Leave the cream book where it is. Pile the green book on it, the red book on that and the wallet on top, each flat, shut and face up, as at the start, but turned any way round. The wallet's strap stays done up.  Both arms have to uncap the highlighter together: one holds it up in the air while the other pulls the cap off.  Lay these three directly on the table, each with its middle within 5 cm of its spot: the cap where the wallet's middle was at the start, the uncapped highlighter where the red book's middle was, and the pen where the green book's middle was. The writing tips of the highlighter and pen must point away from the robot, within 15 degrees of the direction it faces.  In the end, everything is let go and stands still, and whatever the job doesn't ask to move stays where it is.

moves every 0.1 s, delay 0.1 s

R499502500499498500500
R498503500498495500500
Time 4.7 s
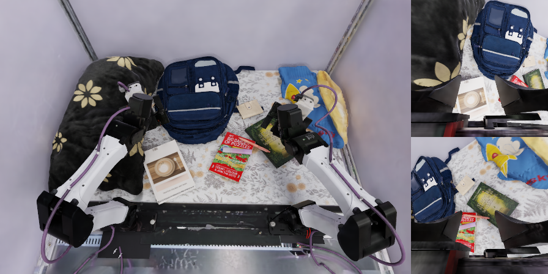C559 R564690379516555582590526464087 L448684382495559581595477522088

R495507500495489499495
R493511499493483498495
R489515499491477497492
R486516498490474497495
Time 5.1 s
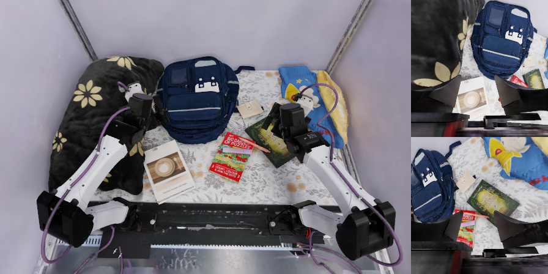C559 R564692379510559580592525470082 L448684382495559581595477522088

R484516498490471496492
R482515498490470496495
R482512499492470496492
R482507500493470496495
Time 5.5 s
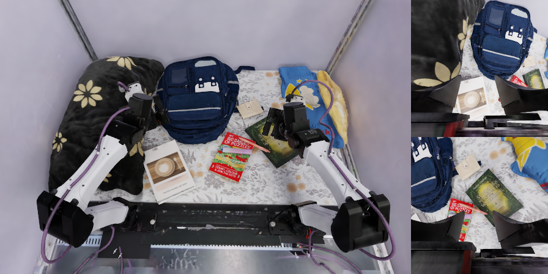C559 R561700378494569572597520489074 L448684382495559581595477522088

R482502502495470496492
R483499504496470496495
R483500504496470495493
R484503503495470494495
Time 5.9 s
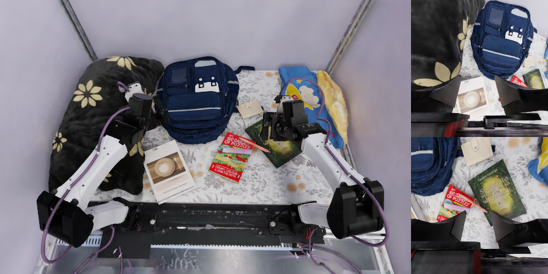C559 R558705377480576561598517511066 L448684382495559581595477522088

R485503502496470494493
R485504501496470494495
R485504501496470493492
R485504501497471493495
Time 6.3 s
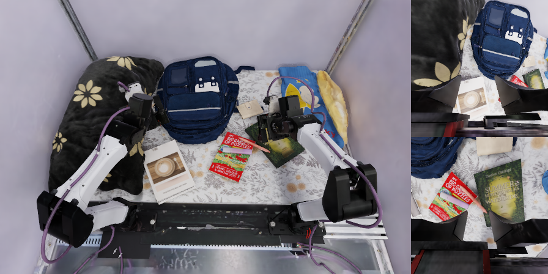C559 R554710377470583546592513537057 L448684382495559581595477522088

R485505501497471493492
R484505499497470493495
R483505499497470492492
R483506499498470492495
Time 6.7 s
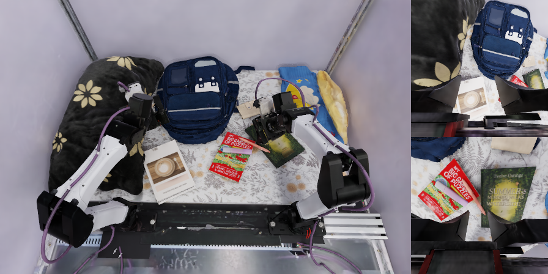C559 R552714377467588535583509555049 L448684382495559581595477522088

R483506499498471492493
R485505499499474493495
R487502500499478494500
R489500500500481495495
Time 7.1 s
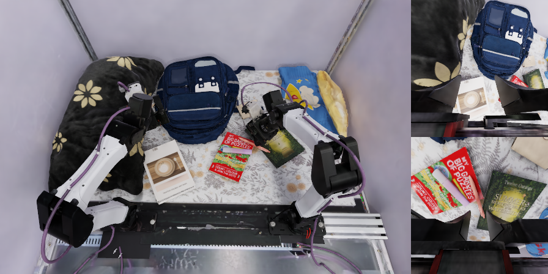C559 R549718376468592523569505573042 L448684382495559581595477522088

R490499501500482495500
R491500501501482494500
R492499502501485495500
R493499501501487495500
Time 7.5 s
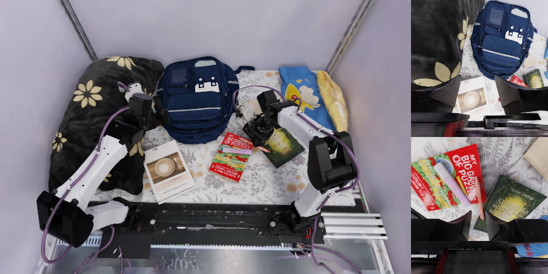C559 R547720376469593517557504582038 L448684382495559581595477522088

R494498502501489496500
R495496503501491497500
R495496503501493498500
R496494503501495499500
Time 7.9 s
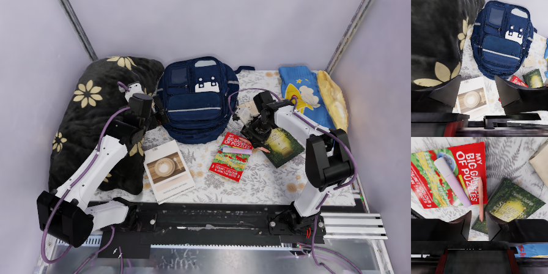C559 R546721375471594515550502586038 L448684382495559581595477522088

R496494503501496499500
R496494502501497499500
R495494503501497499500
R496495502
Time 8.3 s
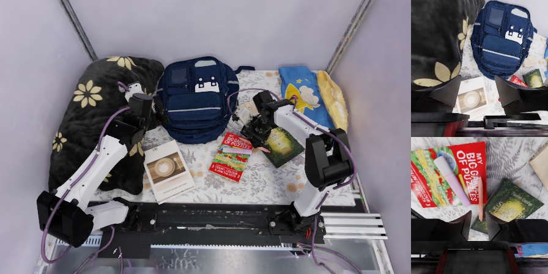C559 R546721376471595514549502587038 L448684382495559581595477522088

R498497501
hold
hold
hold
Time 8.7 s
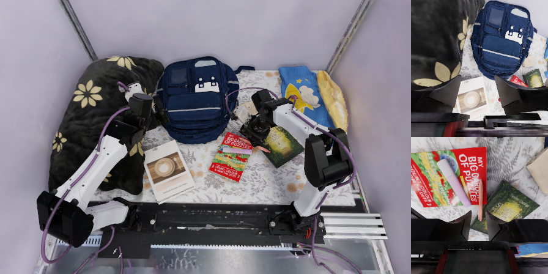C559 R545720376471595514547501588038 L448684382495559581595477522088

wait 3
R498502503
R497505506
R496508507
R496510508
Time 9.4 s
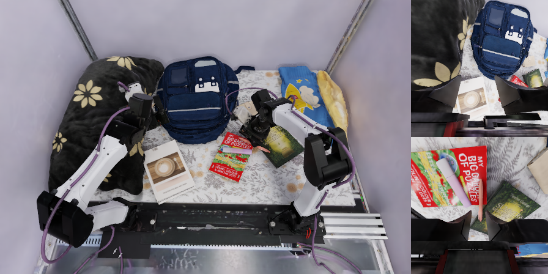C559 R545721376472595513547502588038 L448684382495559581595477522088

R496515507
R496519506
R497523505
R499528500
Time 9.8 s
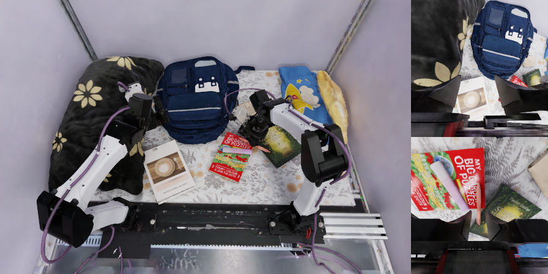C559 R544724378472595514547501588038 L448684382495559581595477522088

R500527497
R500523497
R500515499
R499512499
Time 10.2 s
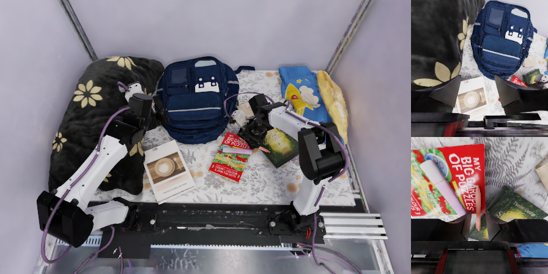C559 R544729378472595513547501588038 L448684382495559581595477522088

R499512499
R499512499
R499512499501500501462
R499512499501500501462
R499511497500500501473
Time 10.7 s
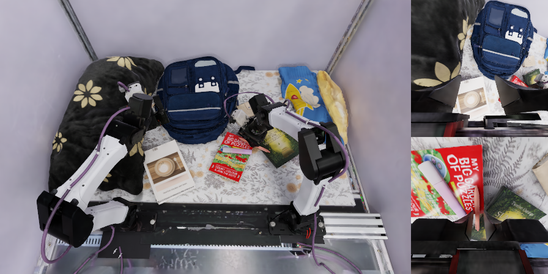C559 R545729379472595515547500588019 L448684382495559581595477522088

R500512493498500501491
R500511493498500501491
R500511493498500501491
R500507493
R500502493
R500489493
R499475493
R500465493
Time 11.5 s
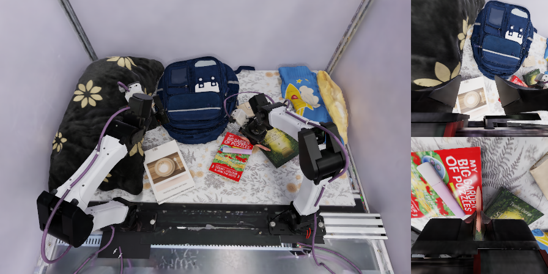C559 R545729379472595515547500588010 L448684382495559581595477522088

R499456495
R498462496
R499471494
R500480493
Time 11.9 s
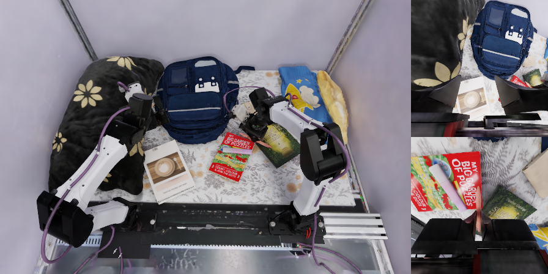C559 R544722380473595514547500588010 L448684382495559581595477522088

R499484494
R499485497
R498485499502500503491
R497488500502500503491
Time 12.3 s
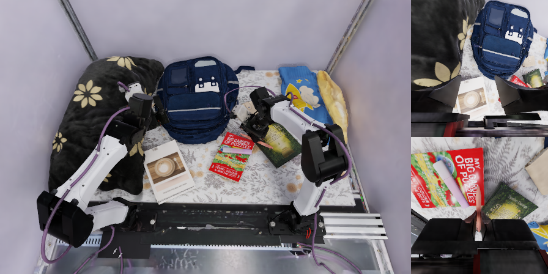C559 R545720378473595513547501588010 L448684382495559581595477522088

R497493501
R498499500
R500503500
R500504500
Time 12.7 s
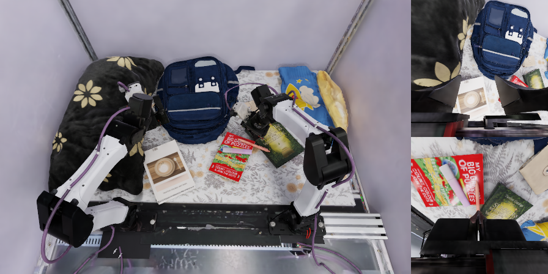C559 R544716378471594515546501589000 L448684382495559581595477522088

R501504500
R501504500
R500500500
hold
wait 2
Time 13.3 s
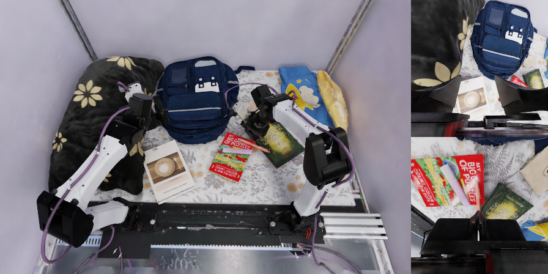C559 R544716378470594515546501589000 L448684382495559581595477522088

hold
R500503501500499500514
R500507501500499500510
R499514501500497499525
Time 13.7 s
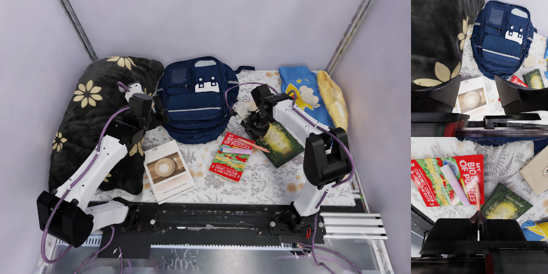C559 R544716378470594515546501589011 L448684382495559581595477522088

R499521501500496499515
R499530501500496499516
R499538498499496499505
R500536497498497499500
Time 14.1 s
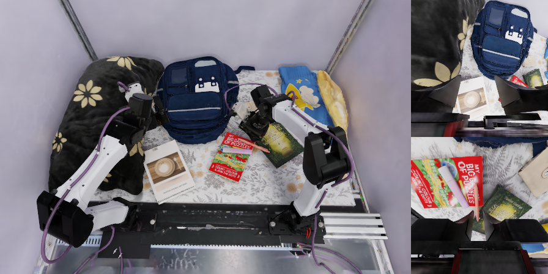C559 R544719379470594515545500589028 L448684382495559581595477522088

R499532498
R499526500
R499525499
R499521498
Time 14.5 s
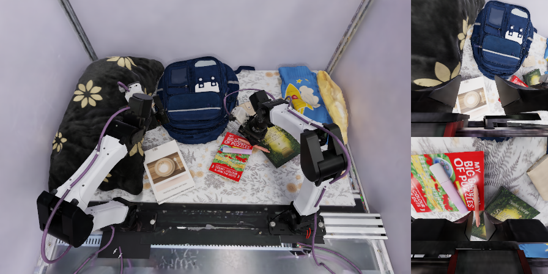C559 R544725379470594514545501589029 L448684382495559581595477522088

R500521497
R500520497
R500522495
R501521495
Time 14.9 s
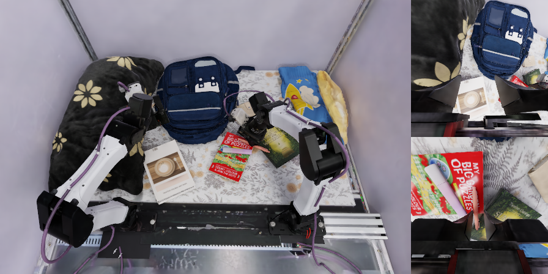C559 R544727380470594515545500589029 L448684382495559581595477522088

R501520494
R501519495
R501518495
R501518495
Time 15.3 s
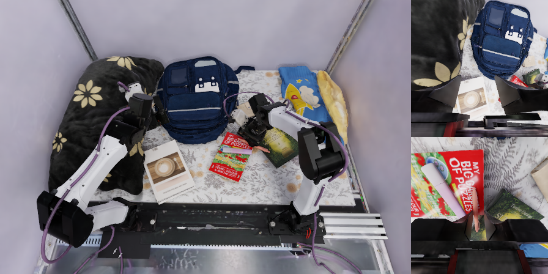C559 R544729380470594515545500589029 L448684382495559581595477522088

R501518495
R501518495
R501518495
R501518495
R501518495
R501518495
R501518495
R501518495
R501518495
R501518495
R501518495
R500515494
R500512494
R500506493
R500501493
R500499493499498499495
R500498493499498499495
R500500493499498499493
R500502493
R500504493
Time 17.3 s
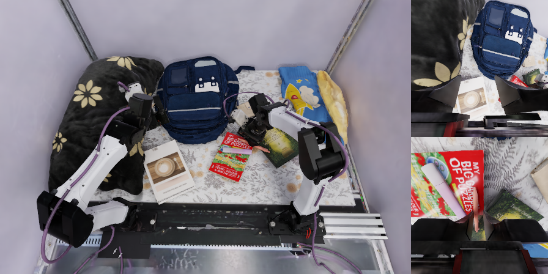C559 R544729380470594515544500590024 L448684382495559581595477522088

R500506492
R500506492
R500506492
R500506492498499499478
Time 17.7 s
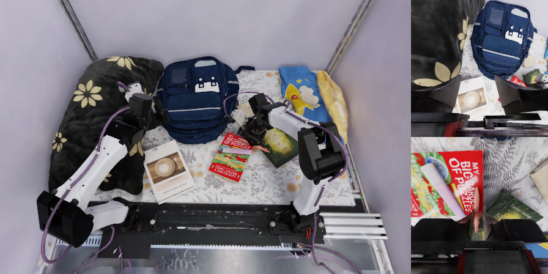C559 R544729380470594515544500590022 L448684382495559581595477522088

R500506492498499499478
R500506491497499499485
R500506489497499499491
R500506490497499499491
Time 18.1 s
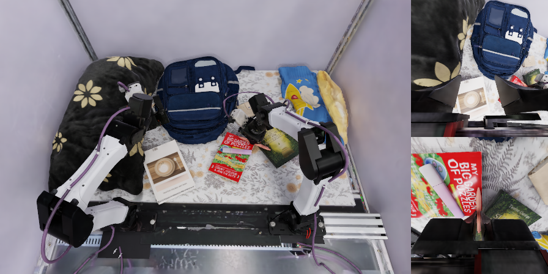C559 R543729380470594516544499590009 L448684382495559581595477522088

R501506490497499499491
R501502490496499499492
R500499490496499499492
R500485490496499499492
R500472490496499499492
R500462490496499499492
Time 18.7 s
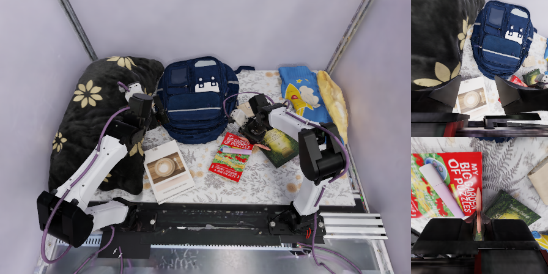C559 R543729379470594515544499590009 L448684382495559581595477522088

R500452498
R500456505503501501491
R500466505503501501491
R501476504503501501491
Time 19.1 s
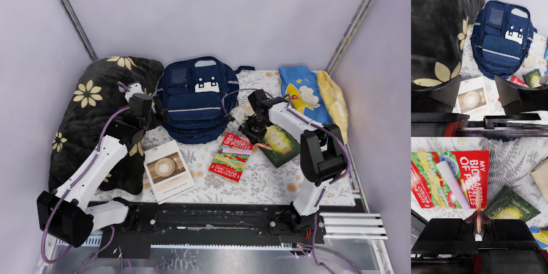C559 R543721377471595511543503590009 L448684382495559581595477522088

R501482504
R500482507504501502491
R499482508504501502491
R499483508505501502491
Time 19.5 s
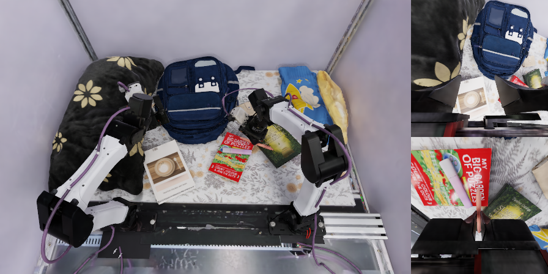C559 R544721376472595509543504590009 L448684382495559581595477522088

R499486507504501502491
R501492504
R501498502
R502502501
